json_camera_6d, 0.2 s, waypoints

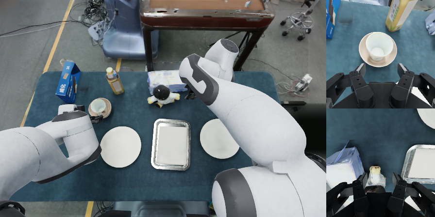R 120 -84 856, -30 38 88, -2 91 -40, 54. L -337 43 843, 14 -17 98, 99 -4 -15, 68. Camera 905, 0 -40 -92
{"right": {"position": [0.120, -0.084, 0.856], "rotation": [0.954, 0.142, 0.264, -0.025, 0.915, -0.403], "gripper": 0.054}, "left": {"position": [-0.337, 0.043, 0.843], "rotation": [-0.061, -0.985, -0.160, 0.989, -0.037, -0.145], "gripper": 0.068}}

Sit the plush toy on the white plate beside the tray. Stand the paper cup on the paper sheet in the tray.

{"right": {"position": [0.113, -0.089, 0.866], "rotation": [0.961, 0.126, 0.245, -0.019, 0.917, -0.398], "gripper": 0.054}, "left": {"position": [-0.332, 0.033, 0.854], "rotation": [-0.043, -0.981, -0.188, 0.995, -0.025, -0.097], "gripper": 0.068}}
